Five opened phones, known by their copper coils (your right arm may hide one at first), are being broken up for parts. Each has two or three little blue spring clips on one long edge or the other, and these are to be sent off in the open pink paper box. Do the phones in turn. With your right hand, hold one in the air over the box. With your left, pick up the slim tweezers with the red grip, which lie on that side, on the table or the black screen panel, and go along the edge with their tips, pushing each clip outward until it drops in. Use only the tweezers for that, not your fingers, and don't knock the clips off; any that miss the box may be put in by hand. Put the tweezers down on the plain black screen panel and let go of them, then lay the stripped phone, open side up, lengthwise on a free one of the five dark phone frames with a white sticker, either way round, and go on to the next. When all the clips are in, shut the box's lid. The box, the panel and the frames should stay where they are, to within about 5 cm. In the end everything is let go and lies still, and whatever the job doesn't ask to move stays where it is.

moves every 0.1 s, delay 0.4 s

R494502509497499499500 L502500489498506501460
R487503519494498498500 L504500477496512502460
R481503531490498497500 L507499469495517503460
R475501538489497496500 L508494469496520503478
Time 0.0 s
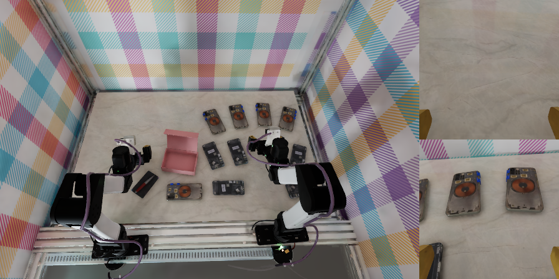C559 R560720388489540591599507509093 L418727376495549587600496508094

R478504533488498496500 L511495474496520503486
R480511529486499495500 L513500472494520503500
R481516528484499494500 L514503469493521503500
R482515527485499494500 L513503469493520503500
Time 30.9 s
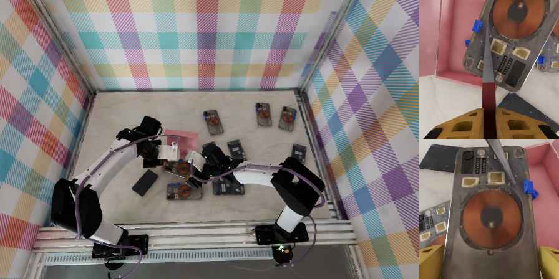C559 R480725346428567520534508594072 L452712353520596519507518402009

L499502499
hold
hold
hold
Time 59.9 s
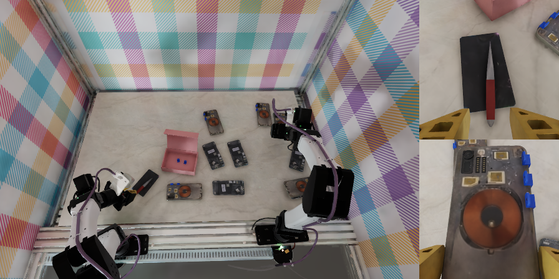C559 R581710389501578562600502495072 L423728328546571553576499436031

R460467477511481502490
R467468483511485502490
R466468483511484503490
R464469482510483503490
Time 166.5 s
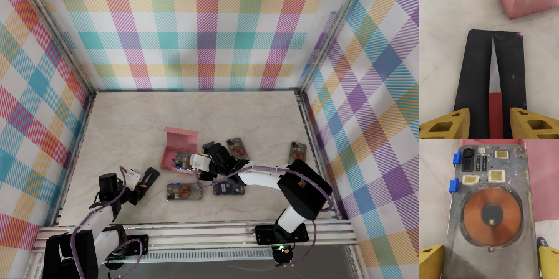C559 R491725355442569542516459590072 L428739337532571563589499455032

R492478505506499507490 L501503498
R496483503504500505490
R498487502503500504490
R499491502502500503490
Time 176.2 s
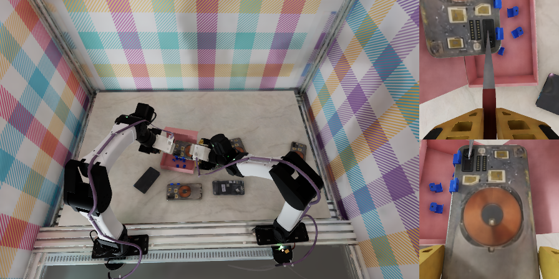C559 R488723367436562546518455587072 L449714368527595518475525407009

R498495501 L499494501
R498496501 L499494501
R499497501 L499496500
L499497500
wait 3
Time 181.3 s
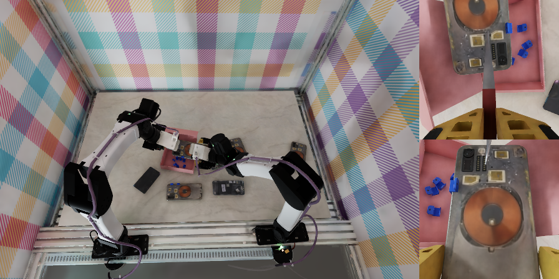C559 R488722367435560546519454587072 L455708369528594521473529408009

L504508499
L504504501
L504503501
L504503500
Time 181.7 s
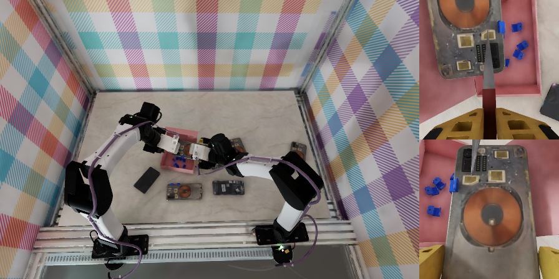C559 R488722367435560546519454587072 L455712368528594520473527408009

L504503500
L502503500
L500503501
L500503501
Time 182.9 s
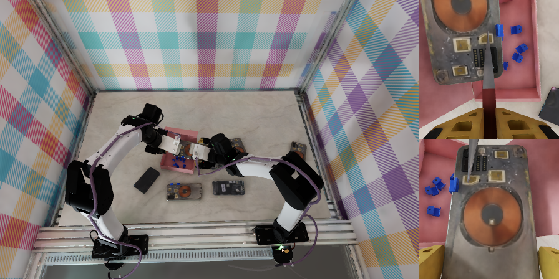C559 R488722367435560546519454587072 L456713368527594520474527407009

L502502496
L501504494
L500506491
L499507487
R498496501 L497505485
R496493503502500503490 L495503484
R496493503502500503490 L495501486
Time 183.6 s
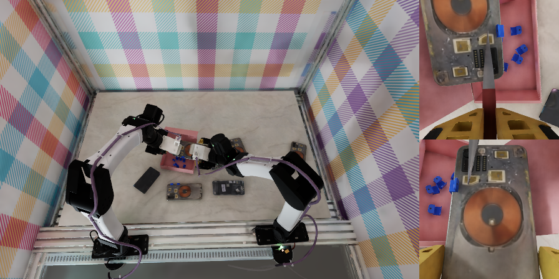C559 R489723367436562546519455587072 L456714367528594519473527407009

R496493503502500503490 L495501487
R496493503502500503490 L495502486
R496493503502500503490 L495503484
R496493503502500503490 L494504482
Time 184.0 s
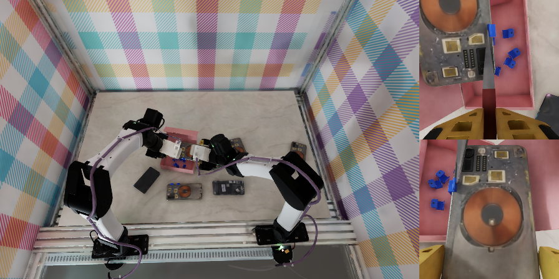C559 R489724366437563545518455588072 L456717365528594520474528408009

R497494502502500503490 L495504483
R497495502 L495503486
R501502498 L497497490
R504510495496499497490 L498495492
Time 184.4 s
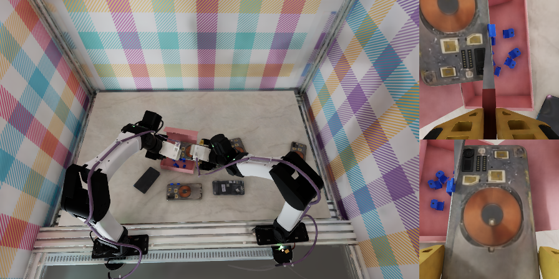C559 R489723367437563546519455587072 L456717364529593522474530408009

R504512494496499496490 L498495491
R504512494496499496490 L498495492
R505512495496500496490 L499495493
R505511496496500496490 L499495495
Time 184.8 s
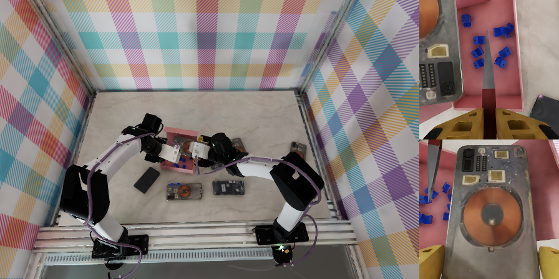C559 R487719369433556549522452585072 L455719362528594520474527407009

R503509496497500497490 L499498496
R502506498 L499501496
R501503499 L499502497
R501502500 L499502498
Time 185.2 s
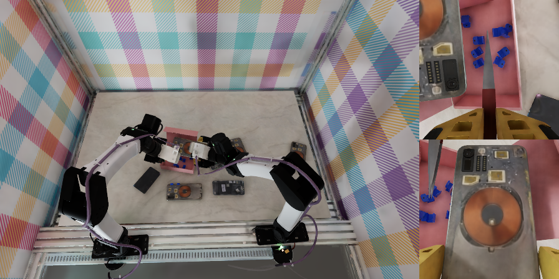C559 R487720368434558547521453586072 L455717361528594522474529408009

L500501500
hold
hold
L500494500
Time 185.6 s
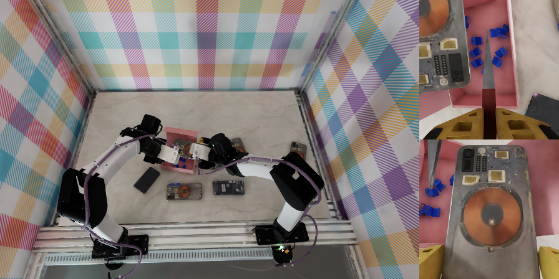C559 R488721367435560546520454587072 L455718360528594521474528408009

L500489498
L498479494500497498492
L497469492501494497492
L494467488502488493492
L491470484502483489492
L488480480501479486492
L487491477499477485492
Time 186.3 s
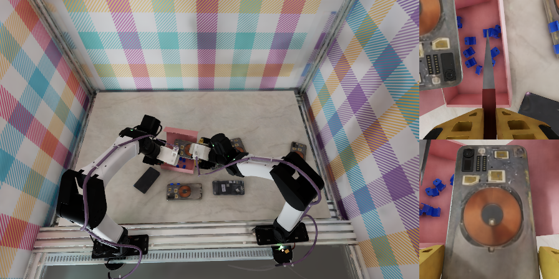C559 R488721367435560546520454587072 L454715357527594519475526407009

L488496480499477483492
L491496485500477482492
L492494490502477481492
L492492493503477481492
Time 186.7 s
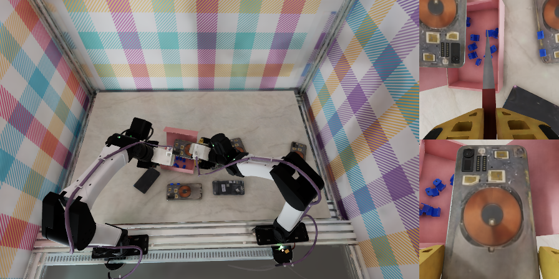C559 R488721367435560546520454587072 L450708351530592526490530405009

L492493495504477480492
L491494496504478480492
L490496497504478480492
L489496499505478480492
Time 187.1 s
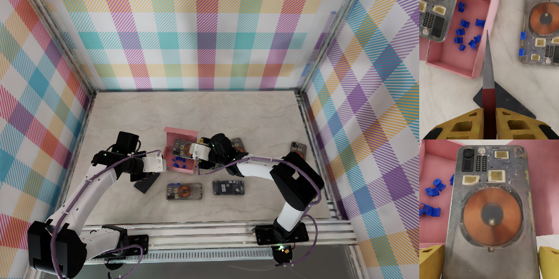C559 R488721367435560546520454587072 L444709341534589531517527405009

L488498501505479481492
L486499503505479481492
L485501506506480481492
L484503508506481480492
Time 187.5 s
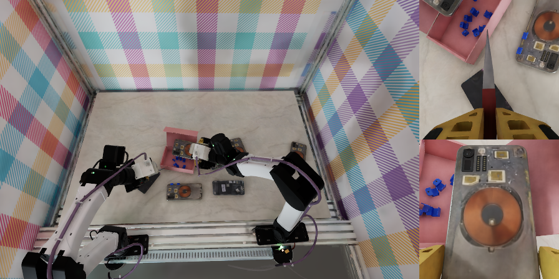C559 R488721367435560546520454587072 L438710335537583542546523414009

L484507511507481481492
L484509514508482481492
L492516518509483482492
L499521521510484482492
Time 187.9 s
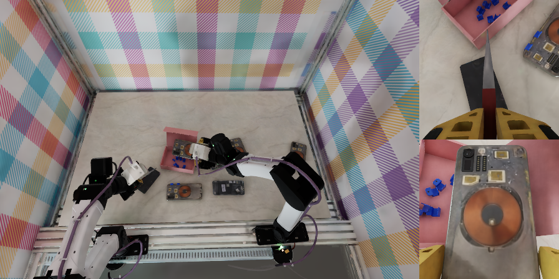C559 R488721367435560546520454587072 L432714332537578551567516427009

L502512522511488486492
L503508523511492491492
L504504525512496494492
L504507522511498496492
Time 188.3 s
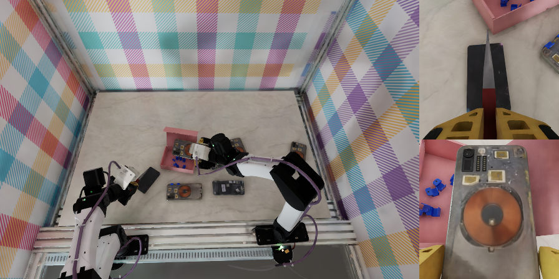C559 R488721367435560546520454587072 L427726331536573558585501447009

L502509518509498497492
L500503519508499500492
L498499519507499502492
L497498518506499504492
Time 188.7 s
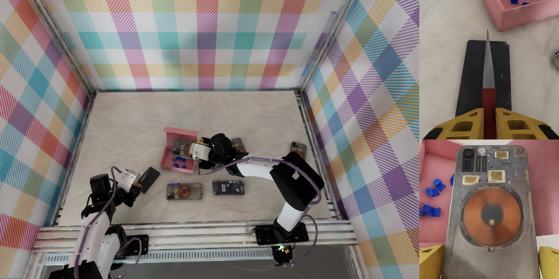C559 R488721367435560546520454587072 L428733333537569562588496453009

L496499516504499504492
L496499514503499503492
L496500513503499503492
L497499514503499503492
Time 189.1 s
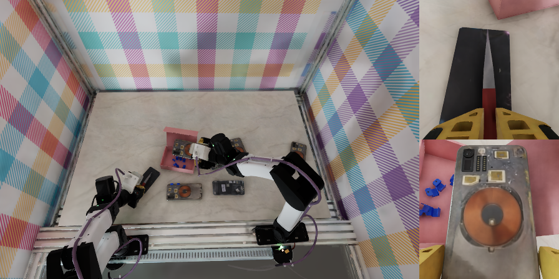C559 R488721367435560546520454587072 L429738334537570561588494453009

L497498514504500504492
L496497513504499503492
L495497511503499502492
L495497510502498502492
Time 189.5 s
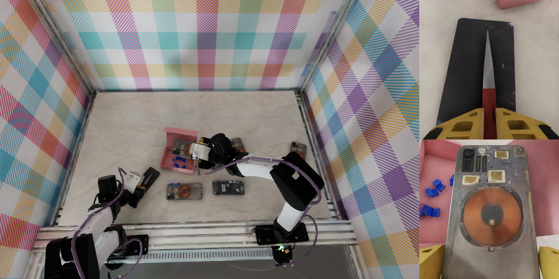C559 R488721367435560546520454587072 L429741334535573559588495453009

L496497509502498502492
L496497509502499502492
L495497509502499502492
L496496508
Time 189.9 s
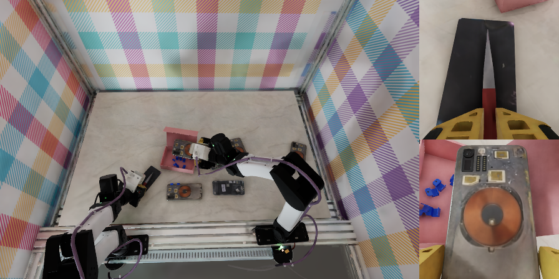C559 R488721367435560546520454587072 L429741335535572560588496453009

L497497506
L498497504
L499497504
L499497503
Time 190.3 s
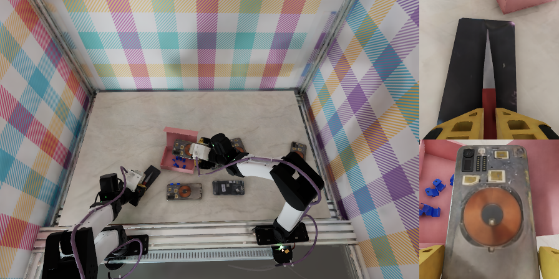C559 R488721367435560546520454587072 L429741335534572560588497453009

L500497503
L500497503
L501497502
L501497502
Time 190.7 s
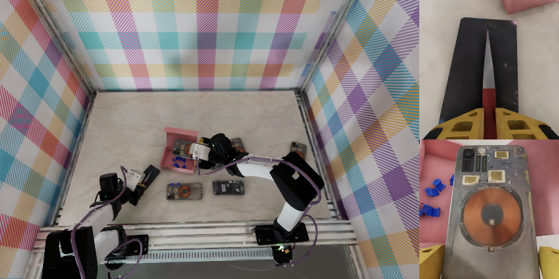C559 R488721367435560546520454587072 L428741336533573560589498454009

L501497502
L501497502
L501498502
L501498501
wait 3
L501499500500500499524
L501499500500500499524
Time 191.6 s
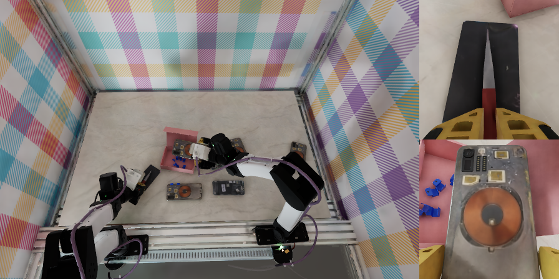C559 R488721367435560546520454587072 L428740337533572561589499454009

L501499500500500499519
hold
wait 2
R501494493
R503488487
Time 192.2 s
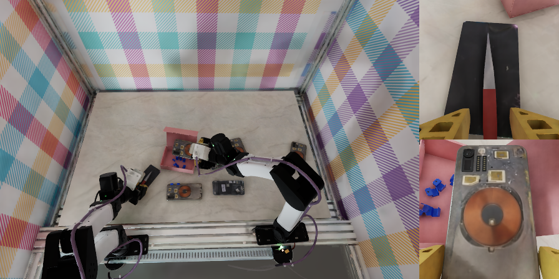C559 R488721367435560546520454587072 L428740337533572561589499454031

R507483480
R511474478
R519472474500504502490 L500495499
R528477472499507502490 L500490499
R532487474497509501490 L500489498
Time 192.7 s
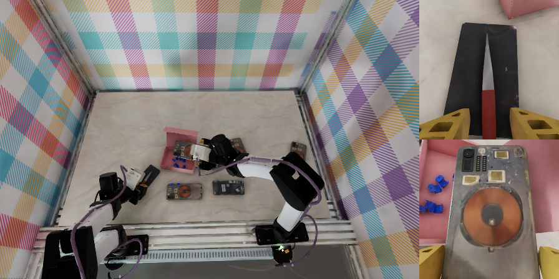C559 R490723365436562545519455587072 L428740337534572561588498453031

R538494478495511501490 L499489493497501500500
R541496482494512501490 L499490486495501500500
R535497487495511501490 L498494485494501500500
R533496493493516503490 L498492482494502500500
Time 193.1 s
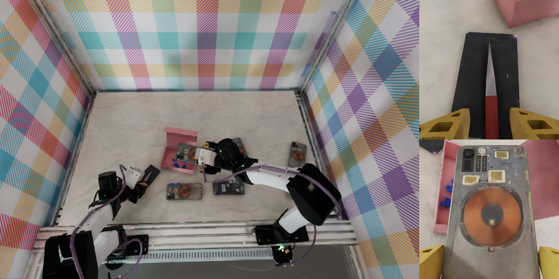C559 R496716357434559547521455587072 L428735339533569564588501453031

R532497499491521504490 L496493479492502499500
R536499501489526505490 L498497481493502499500
R539500504488528505490 L501502485493502499500
R538501508487530506490 L504510486493503499500
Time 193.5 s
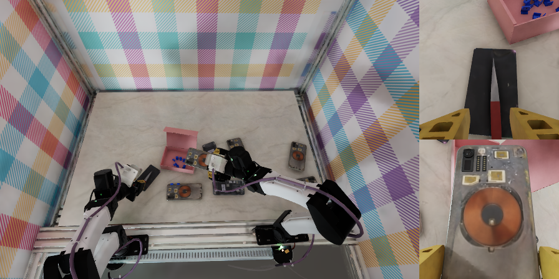C559 R504715351436559549528459587072 L427729338533568565588502453031

R536502510487530506490 L503510489494502500500
R530504512487530506490 L502508492495501500500
R526503514488530506490 L501507493496501500500
R517503519488530506490 L501506495497501500500
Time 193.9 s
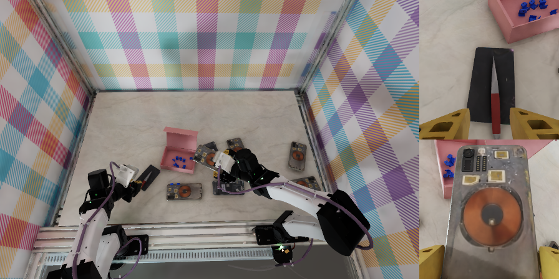C559 R513715352444561556548469582072 L426726336534569564588500453031

R510502525488531506490 L500505496
R501501531489531506490 L500504498
R496497534491531507490 L500503498
R492498530493529506490 L500502499
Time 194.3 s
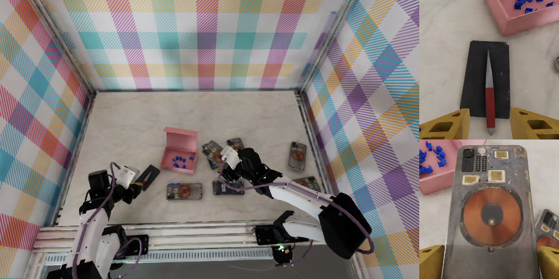C559 R519718355454565560568482571072 L427727334534571562588499452031

R489502524493527505490
R484508512495520503490
R483513504498514501490
R486516500500510500490
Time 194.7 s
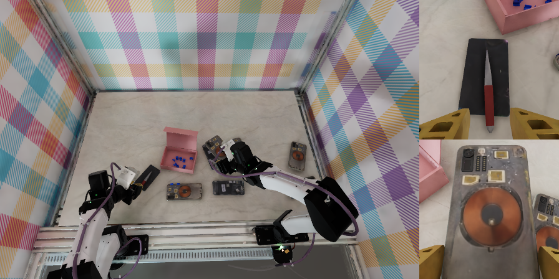C559 R517721363465571562583493555072 L427728334534571561587499452031

R488514502503509500490
R493504507505508500490
R497503508505507500490
R500504507505507500490
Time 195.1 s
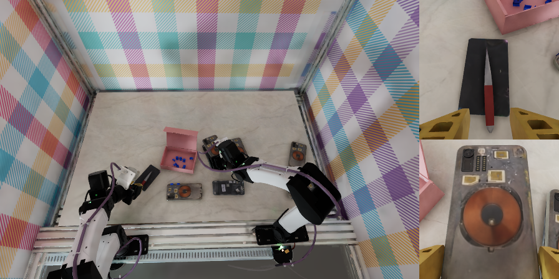C559 R510728365471575559590499544072 L427728334535571561587499452031

R502507506504506499490
R504509503503506498490
R505509502503505498490
R505507502503505498490
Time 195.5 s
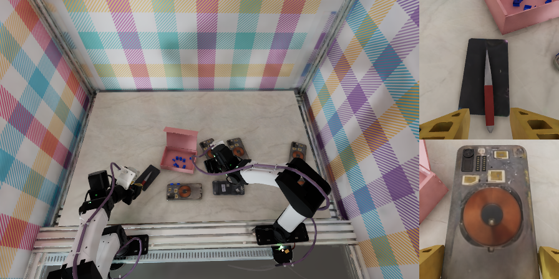C559 R507731365471574560591500542072 L426728334535571561588499452031

R505507503503505498490
R504507503503505498490
R505507503503505498490
R505505502503505497490
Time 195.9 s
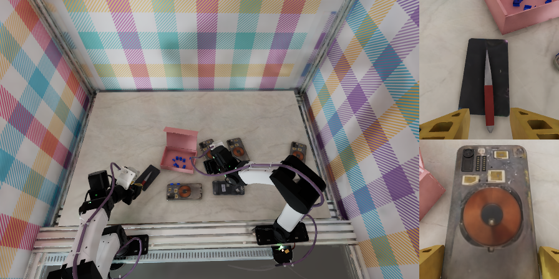C559 R507735365471574561591501542072 L426728334535571561588499452031

R506502502503505497490
R506499502503505497490
R506500501502505497490
R506500501502505497490
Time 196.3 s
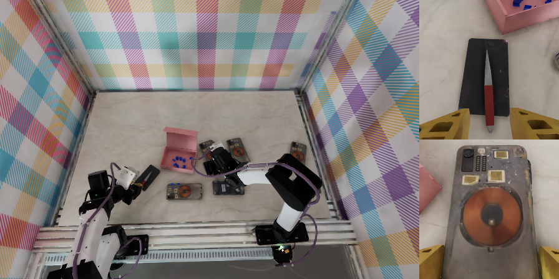C559 R507737366471573561591501542072 L426728334535571561588499452031

R507500501502505497490
R506501501502504497490
R506501501501503497490
R504501500500502498490
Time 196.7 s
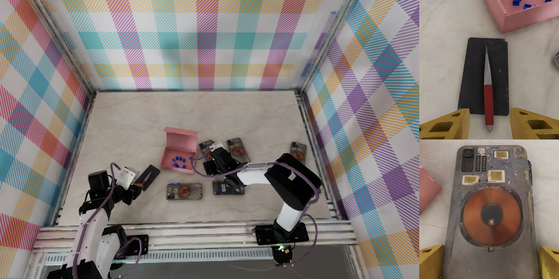C559 R507737366471573562591501541072 L427728334535571561588499452031

R503501500
R502501499
R501502498
R501502498
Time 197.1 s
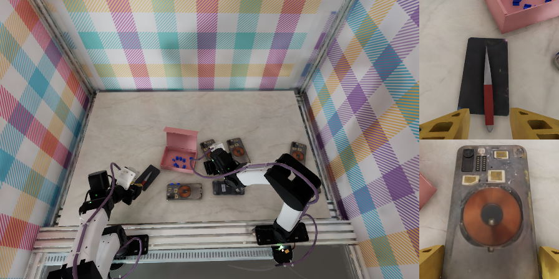C559 R508737366475572565592498538072 L427728334535571561588499452031

R501502498
R501502498
R500501499
hold
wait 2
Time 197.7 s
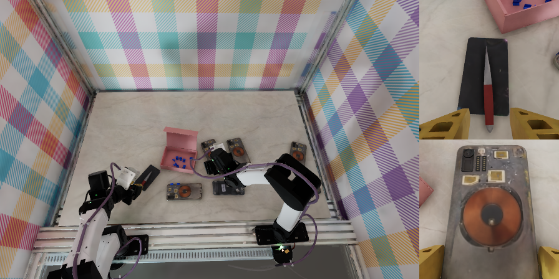C559 R508737366475572565593498538072 L427728334535571561588499452031

hold
hold
R499499500500500500521
R499499500500500500521
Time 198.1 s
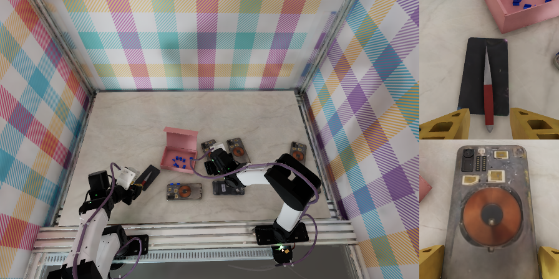C559 R508737366476573564593498538072 L427728334535571561588499452031

R499500500500500500517
hold
hold
hold
R500494500
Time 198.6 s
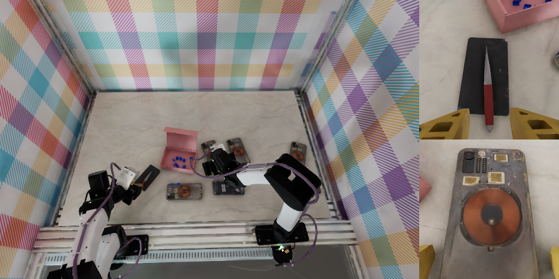C559 R508737366476573564593498538092 L427728334535571561588499452031

R500488500
R500477497500499500500
R501466493500498500500
R502459480500490500500
R502459468499483500500
R502472458498477498500
R502489451495472496500
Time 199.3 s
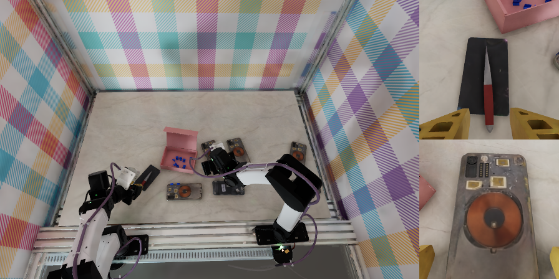C559 R507733366475572564592498538092 L427728334535571561588499452031

R502506449494469493500
R500512451493468493500
R494511453494467494500
R490508455495467496500
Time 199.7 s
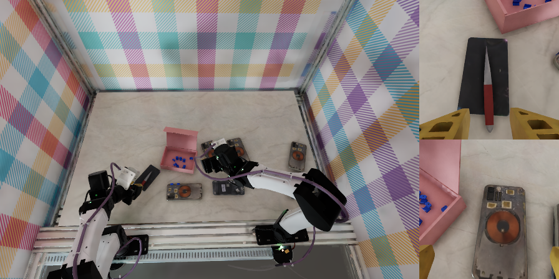C559 R506717361464567566588500548092 L427728334535571561588499452031

R487508457496466497500
R486509457496466498500
R483510460496466498500
R481511461496466498500
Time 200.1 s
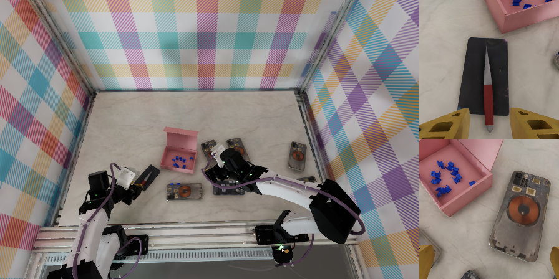C559 R505717350451570552571498570092 L427728334535571561588499452031

R478514464497466499500
R475516467496466499500
R473515471497467500500
R473510476498470502500
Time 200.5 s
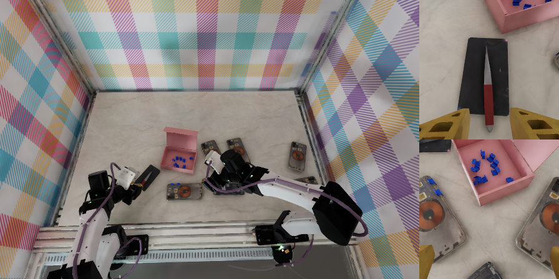C559 R501717343441571538553498585092 L427728334535571561588499452031

R476507479499474504500
R483503483499480504500
R485502486499483505500
R486501488499485505500
